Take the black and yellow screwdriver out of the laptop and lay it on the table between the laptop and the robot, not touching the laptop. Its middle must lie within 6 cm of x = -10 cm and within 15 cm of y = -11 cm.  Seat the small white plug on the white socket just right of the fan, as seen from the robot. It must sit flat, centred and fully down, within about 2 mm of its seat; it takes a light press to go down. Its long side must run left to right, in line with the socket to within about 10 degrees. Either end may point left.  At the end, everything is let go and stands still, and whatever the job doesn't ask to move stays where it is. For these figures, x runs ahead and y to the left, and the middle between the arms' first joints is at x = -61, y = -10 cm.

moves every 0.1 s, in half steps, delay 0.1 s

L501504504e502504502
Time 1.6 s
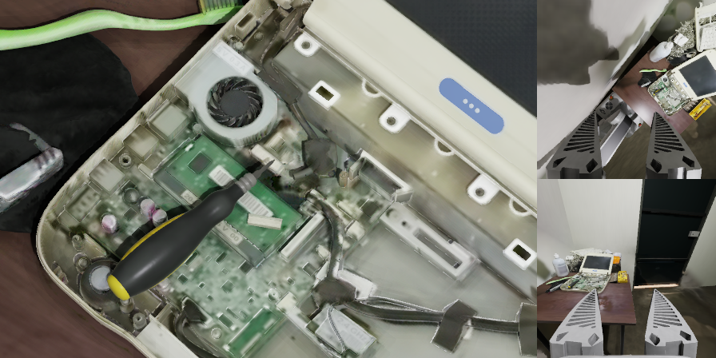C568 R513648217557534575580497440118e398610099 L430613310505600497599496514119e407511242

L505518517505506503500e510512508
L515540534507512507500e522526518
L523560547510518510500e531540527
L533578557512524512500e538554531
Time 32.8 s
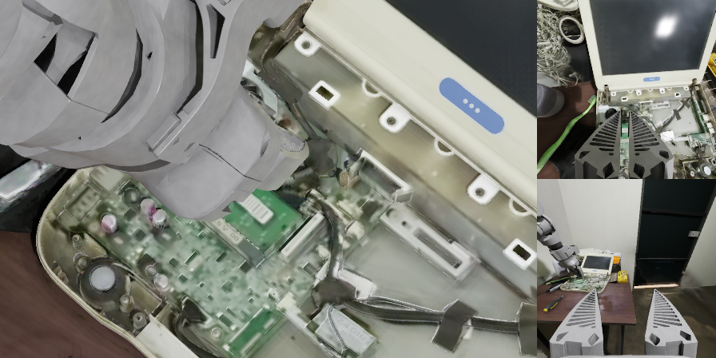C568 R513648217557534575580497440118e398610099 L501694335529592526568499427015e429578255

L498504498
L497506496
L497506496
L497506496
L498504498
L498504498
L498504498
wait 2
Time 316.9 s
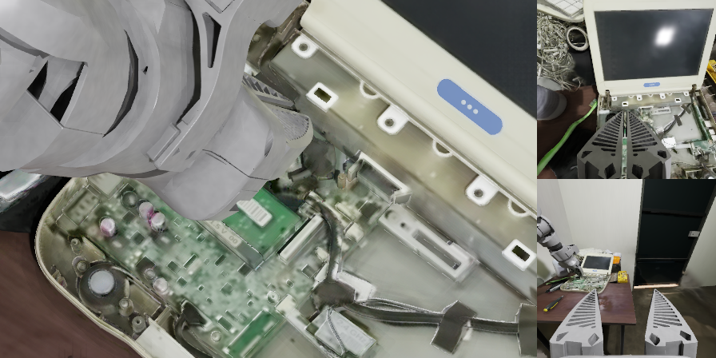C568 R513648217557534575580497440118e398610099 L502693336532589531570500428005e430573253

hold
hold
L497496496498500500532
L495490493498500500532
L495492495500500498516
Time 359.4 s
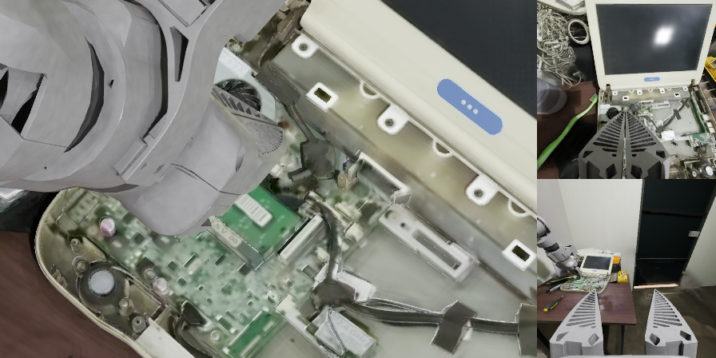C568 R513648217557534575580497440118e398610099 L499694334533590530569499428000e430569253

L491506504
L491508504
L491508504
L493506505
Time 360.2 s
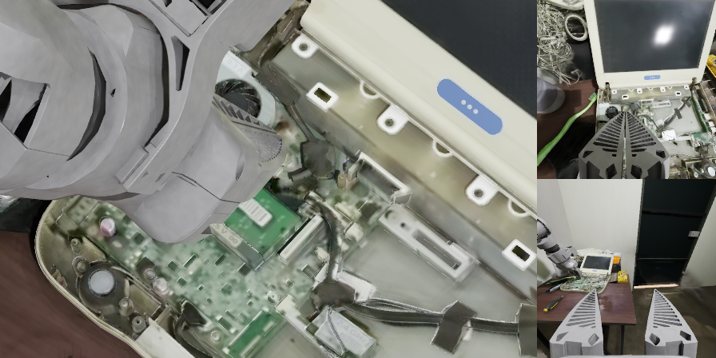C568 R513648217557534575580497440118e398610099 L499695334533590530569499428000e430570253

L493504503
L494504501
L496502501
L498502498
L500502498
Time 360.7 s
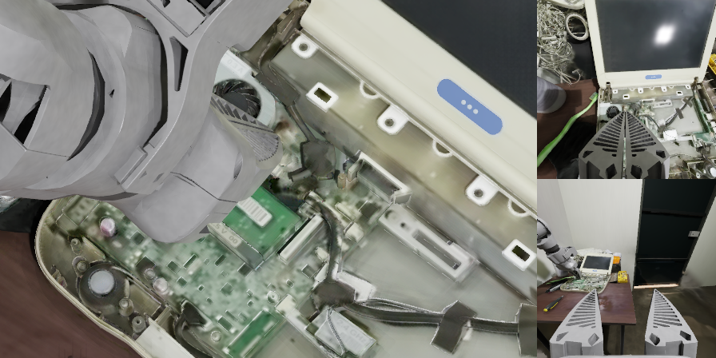C568 R513648217557534575580497440118e398610099 L499695334532590530569499428000e430570253

hold
L499502496
L499502494
L499502496
L501502496
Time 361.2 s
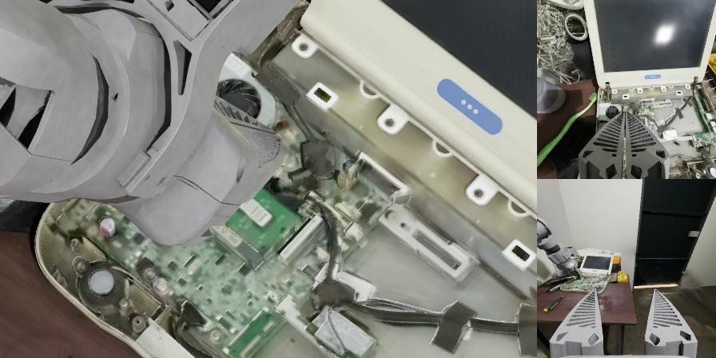C568 R513648217557534575580497440118e398610099 L499695334532590530569500428000e430570252

L501502496
L503502493
L501502494
L501502496
L503500495
L503500495
L501502496
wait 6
L500498500
L500496500
L500494500
L498492500
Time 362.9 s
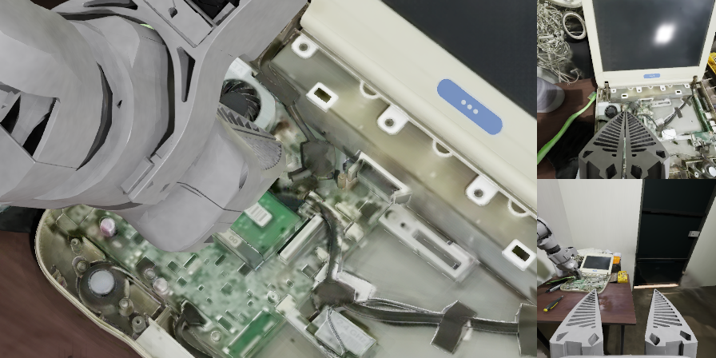C568 R513648217557534575580497440118e398610099 L499695333531590530569500428000e430570252

L498490502
L502488502
L504488501
L502488502
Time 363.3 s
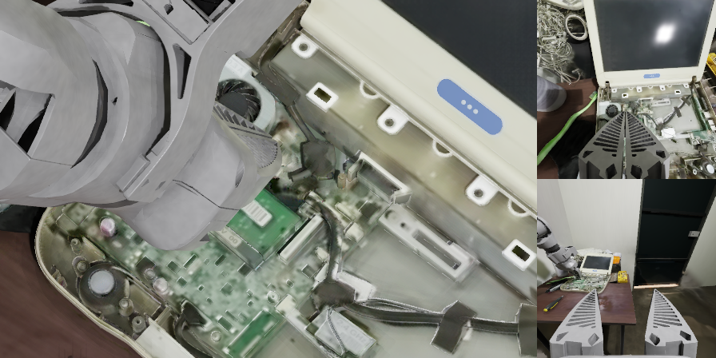C568 R513648217557534575580497440118e398610099 L499694333531590530569500428000e431569252

L500490502
L500494502
L502496502
L502496502
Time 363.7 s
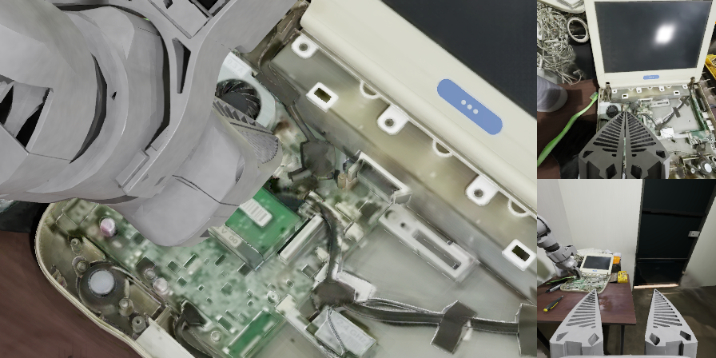C568 R513648217557534575580497440118e398610099 L499693333531590530570500428000e431568252

L502496502
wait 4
L500500500500500500524
L500500500500500500524
L500500500500500500515
hold
hold
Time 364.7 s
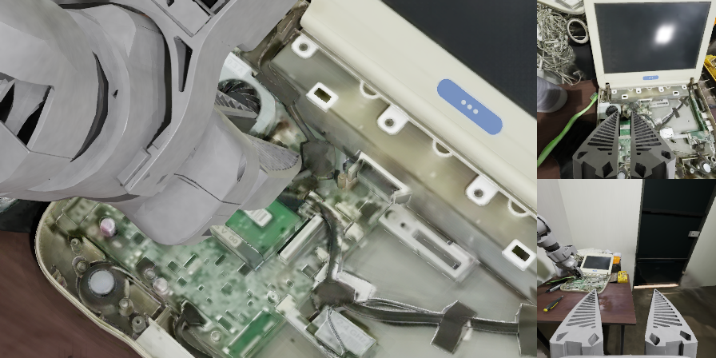C568 R513648217557534575580497440118e398610099 L499693333532590530569500428023e431568252

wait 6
L498502502500500500494
L497504505500500500494
L495506505500500500489
L493508505500500500491
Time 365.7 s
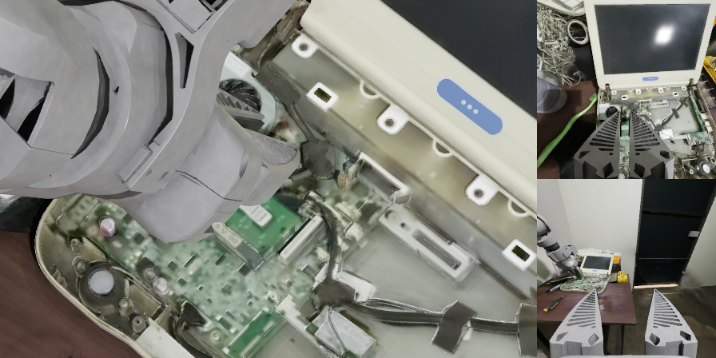C568 R513648217557534575580497440118e398610099 L499693333532590530570499428014e430568252

L493508505502500500494
L493508507502500502495
L497508505
L495508505
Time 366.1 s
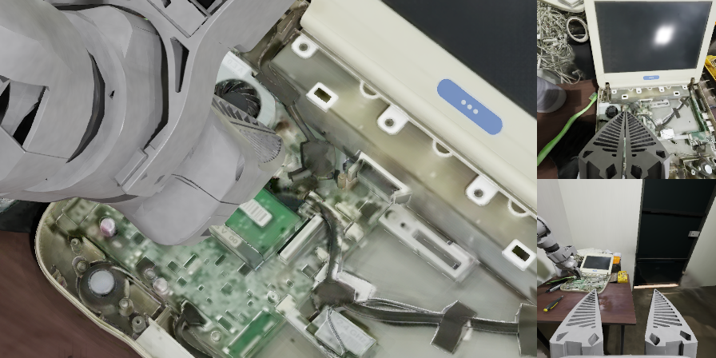C568 R513648217557534575580497440118e398610099 L499694333532590530569499428000e430568252

L493510503
L493508505
L493506505500500502504
L493506505
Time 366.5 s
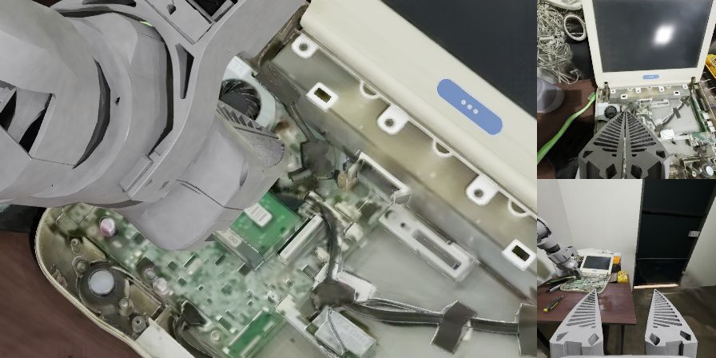C568 R513648217557534575580497440118e398610099 L500695333532590530569499428000e430569252

L493506503
L494506503
L494504503
L498502500
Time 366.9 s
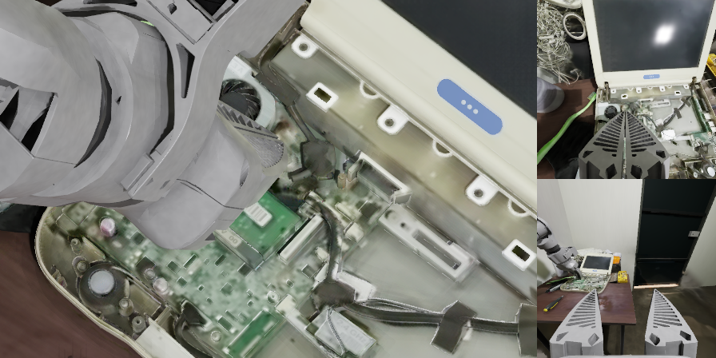C568 R513648217557534575580497440118e398610099 L499695333532590530569499428000e430570252

hold
L500502498
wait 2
L502502498
hold
L502504498
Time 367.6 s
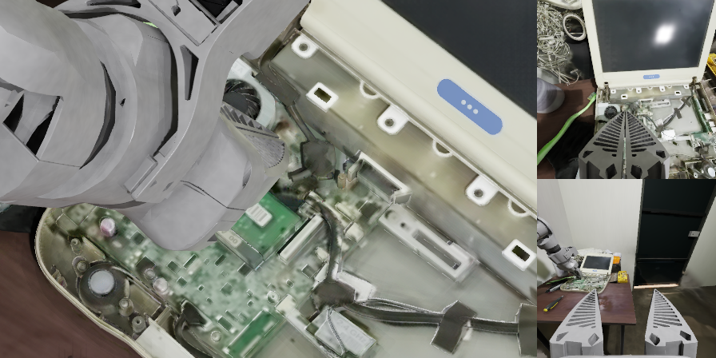C568 R513648217557534575580497440118e398610099 L499695333532590530569500428000e430570252

L502502498
hold
L502502498
L504502497
L504500499
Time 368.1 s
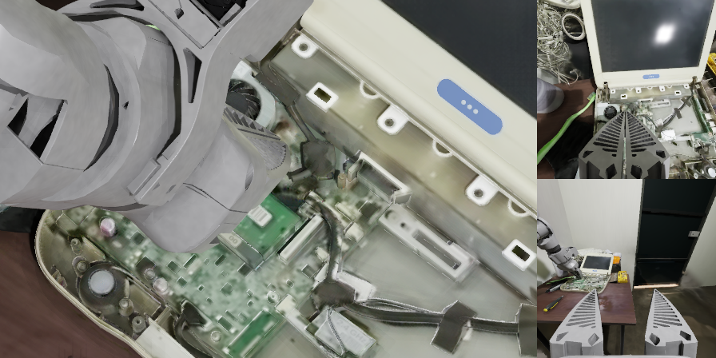C568 R513648217557534575580497440118e398610099 L500695333531590530569500428000e430570252

hold
hold
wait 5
L502500500
L502500502
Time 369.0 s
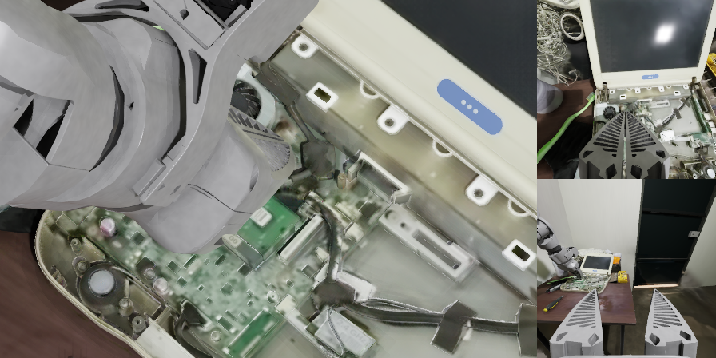C568 R513648217557534575580497440118e398610099 L500695333531590530569500428000e430571252

hold
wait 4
L500498500
L498496500
L498494500
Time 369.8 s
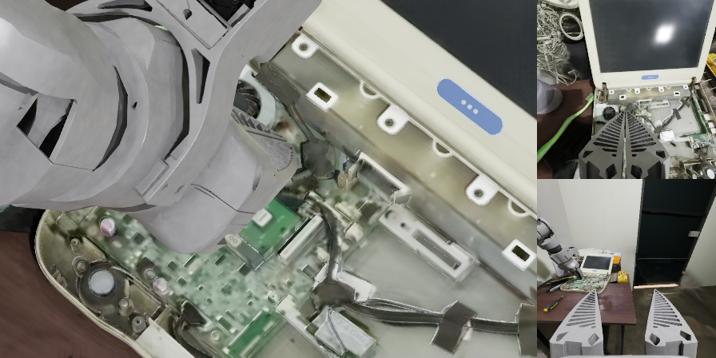C568 R513648217557534575580497440118e398610099 L500696333531590530569500428000e430571252

L502492500
L502490502
L500488502
L501486504
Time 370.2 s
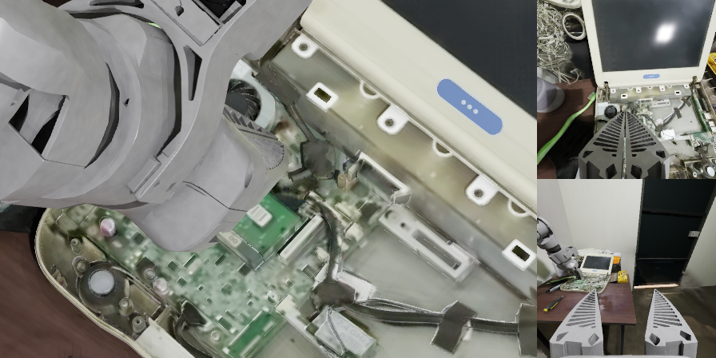C568 R513648217557534575580497440118e398610099 L499695333531590530570500428000e430570252

L501484506
L503488504
L503492504
L502494502
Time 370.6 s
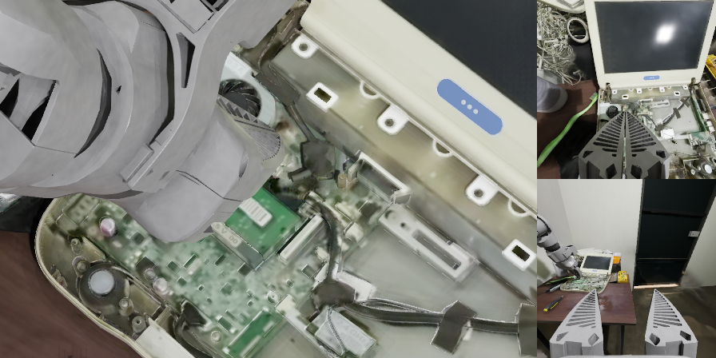C568 R513648217557534575580497440118e398610099 L499693333531590530570500428000e430569252

L502496502
L504496501
L504496501
L504496501
L502496502
hold
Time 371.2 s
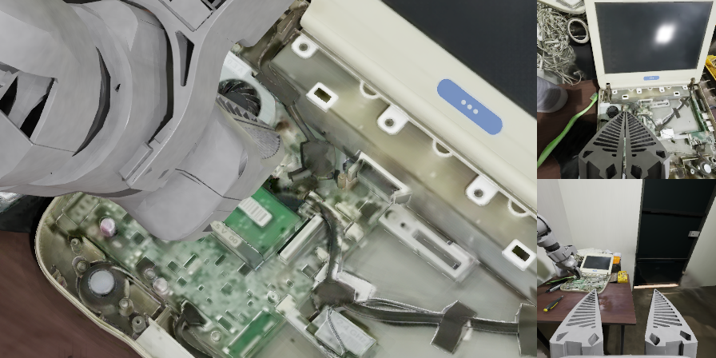C568 R513648217557534575580497440118e398610099 L499693333531590530570500428000e430568252

hold
hold
L500500500500500500529
L500500500500500500529
L500500500500500500517
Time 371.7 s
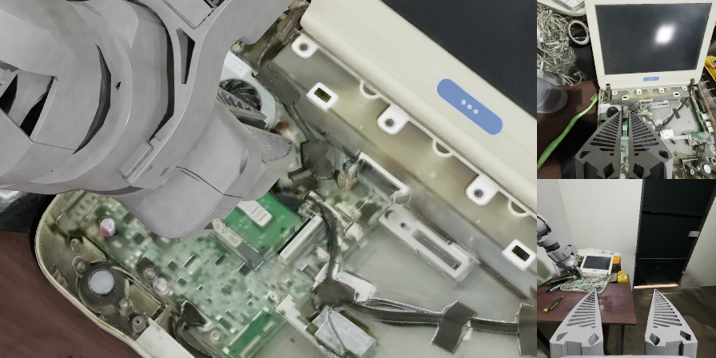C568 R513648217557534575580497440118e398610099 L499693334531590530570500428019e430568252

hold
hold
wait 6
L502502498500498500494
L502504498500496500494
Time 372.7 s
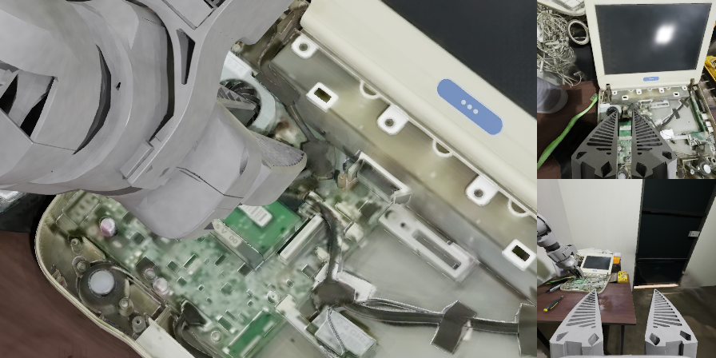C568 R513648217557534575580497440118e398610099 L499693333531590530570500428027e430568252

L503504495500494500488
L505504493500492500488
L503506493498492500491
L503508495498492498495
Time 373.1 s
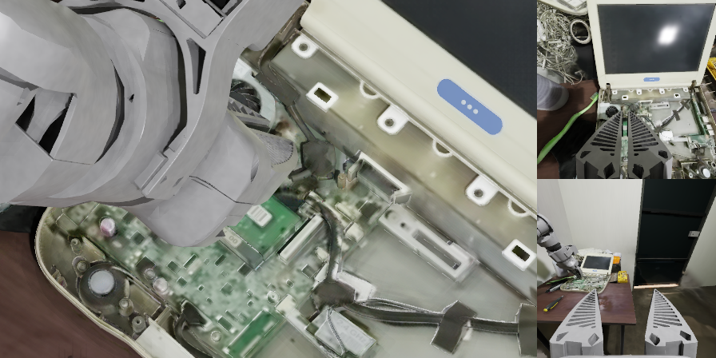C568 R513648217557534575580497440118e398610099 L500693333530590532572501431007e431568252

L499512492498494500495
L499510494
L501508494
L499510494
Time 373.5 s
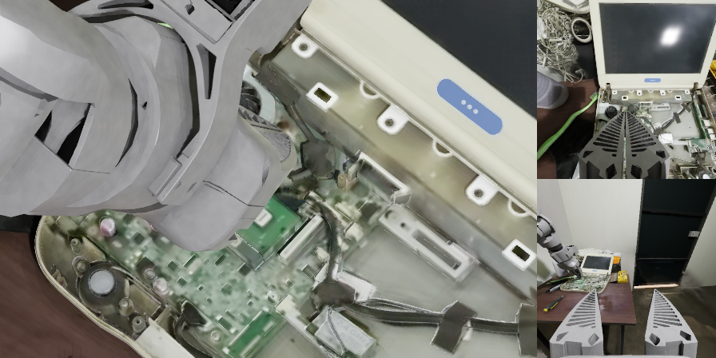C568 R513648217557534575580497440118e398610099 L500693333529590533574501433000e431569252

L499510494498496500504
L499510496
L499510494
L497510494
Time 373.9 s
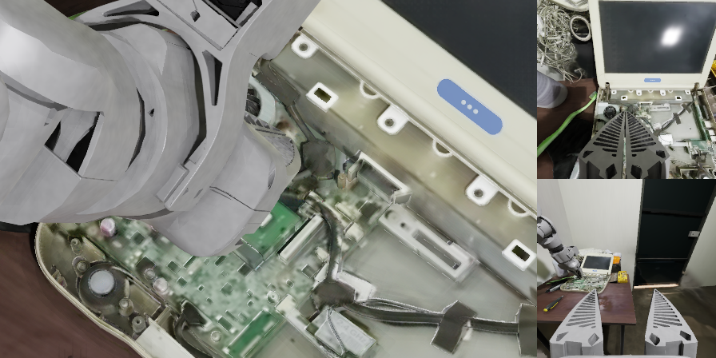C568 R513648217557534575580497440118e398610099 L500694333529590533575501434000e431570252

L497508496
L498506498
L498506498
L498506498
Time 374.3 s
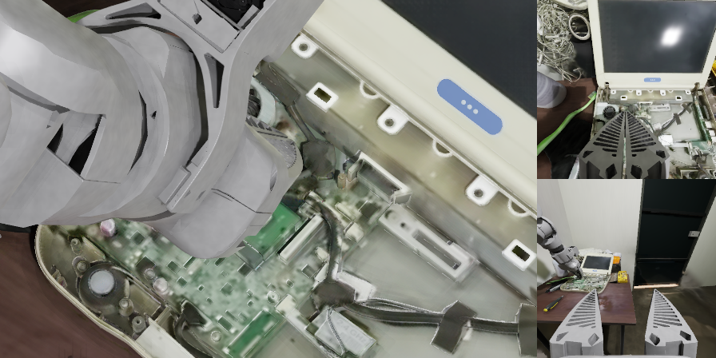C568 R513648217557534575580497440118e398610099 L501695333529590533575500434000e431571252

L498506498
L496506499
L496506499
L494506499
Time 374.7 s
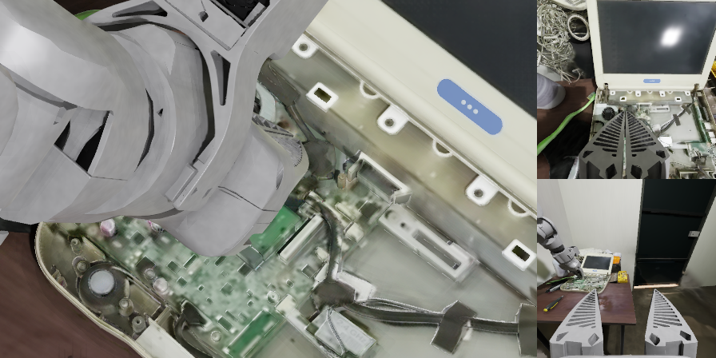C568 R513648217557534575580497440118e398610099 L502695333529590533575500434000e431572252

L494506499
L493506497
L493506497
L496504499
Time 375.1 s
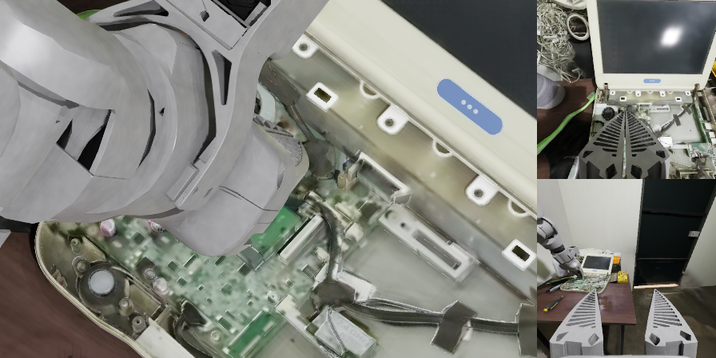C568 R513648217557534575580497440118e398610099 L501695333529590533575500434000e430572252

L496504499
L498502498
hold
L498500498
L498498498
L498494500
L502492500
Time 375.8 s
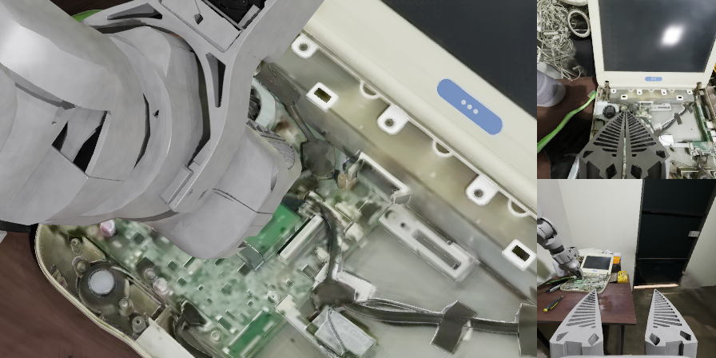C568 R513648217557534575580497440118e398610099 L500696333528590532575500434000e430572252

L500490500
L498486502
L501482504
L503482506
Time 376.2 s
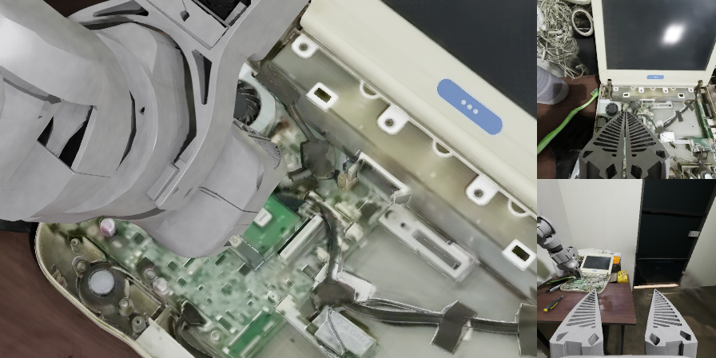C568 R513648217557534575580497440118e398610099 L498695333527591532575500434000e431570252

L507486505
L509490504
L511492502
L511492502
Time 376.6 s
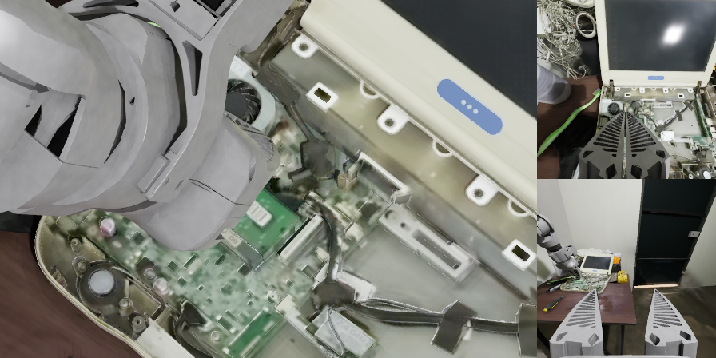C568 R513648217557534575580497440118e398610099 L498694333527591532576500434000e431569252

L506494501
L504496499
hold
hold
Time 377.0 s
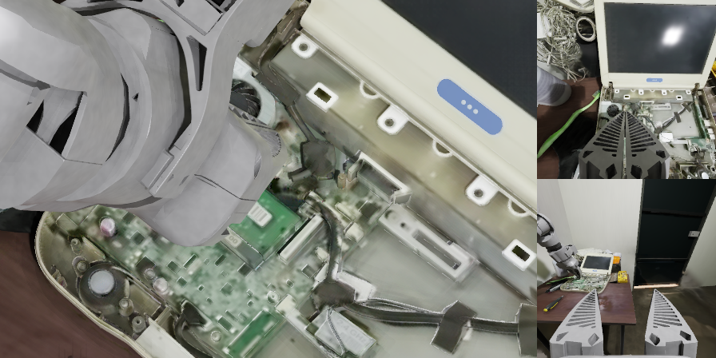C568 R513648217557534575580497440118e398610099 L499693333528590532575500434000e431568252

hold
L500500500500500500532
L500500500500500500532
L500500500500500500519
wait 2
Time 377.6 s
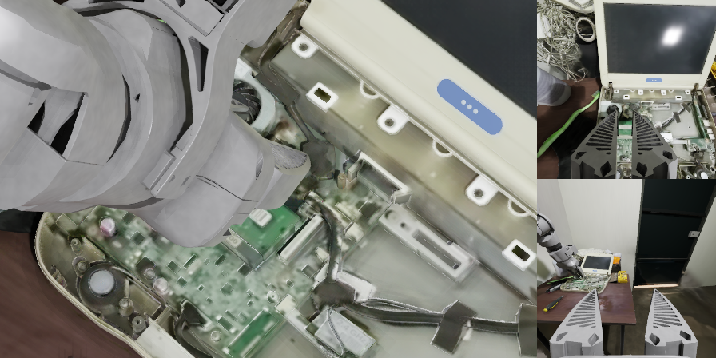C568 R513648217557534575580497440118e398610099 L499693333528590532575500434031e431568252

hold
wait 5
L500502500500500500479
L498504500500500500479
L498506500500500500493
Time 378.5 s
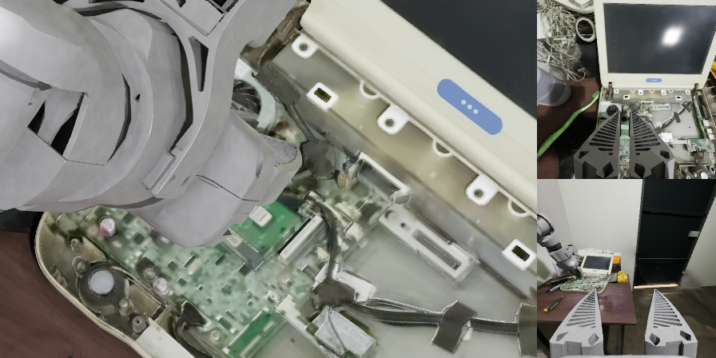C568 R513648217557534575580497440118e398610099 L499693333528590532575500434013e431568252

L498506498
L496508499
L496508499
L496508499
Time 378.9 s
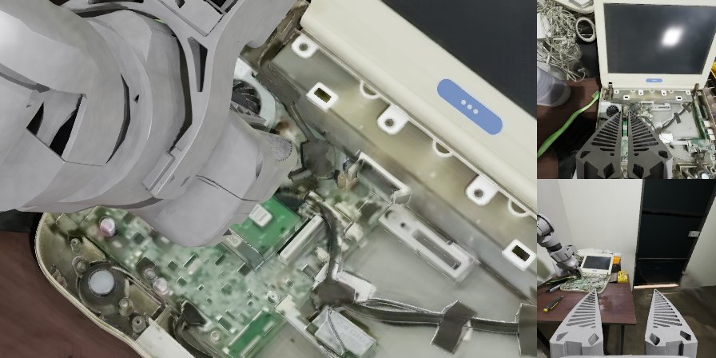C568 R513648217557534575580497440118e398610099 L499693333529590533575500434010e431568252

L496508499
L496508501
L498508500
L498508500
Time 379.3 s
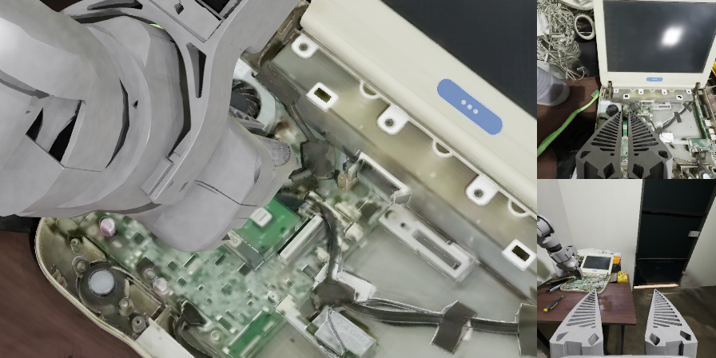C568 R513648217557534575580497440118e398610099 L499694333529590532575500434010e431569252

L496508501
L494506501
L494504503
L494502503
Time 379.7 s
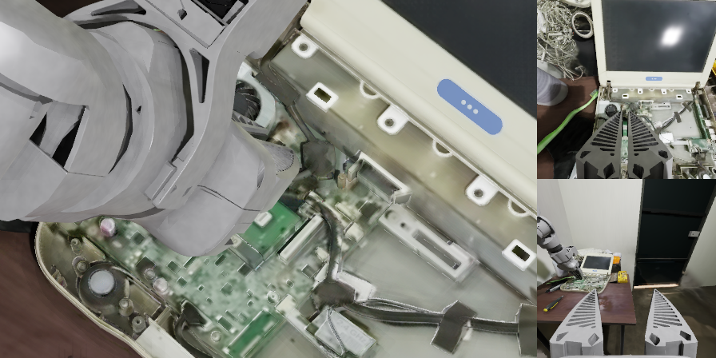C568 R513648217557534575580497440118e398610099 L499695333529590532575499434010e431569252

L494502503
L496502503
L496502503
L496502503
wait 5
L500502500
hold
L500504498
